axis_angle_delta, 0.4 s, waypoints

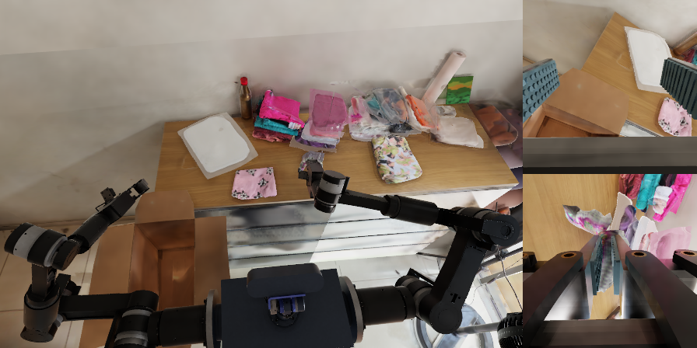R 517 -178 429, 79 -10 -60, 60 -7 80, 9. L 380 419 583, 77 -1 -63, 31 -87 38, 84. Camera -86 49 1345, 54 -3 -84, -9 -100 -2

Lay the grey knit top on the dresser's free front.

right position: -0.6 0.3 -4.6; rotation: 0.52 0.11 0.85 0.4; gripper: 0.0
left rotation: -0.94 0.12 0.32 0.1
